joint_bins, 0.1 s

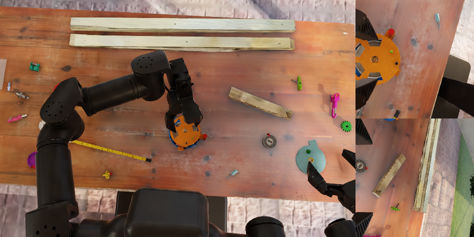R joints 26 -19 -76 -154 -1 74 96, 263 -445 252, 75 32 -57, 39 -92 -2, 108. L joints -81 20 -87 -85 10 -4 -91, 348 -33 112, -36 -13 -93, -34 94 -1, 69. Camera 141 -22 1122, 22 2 -97, 7 -100 0

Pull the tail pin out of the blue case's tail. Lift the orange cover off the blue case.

128 128 128 128 128 128 128 255 119 128 116 129 137 125 135 164
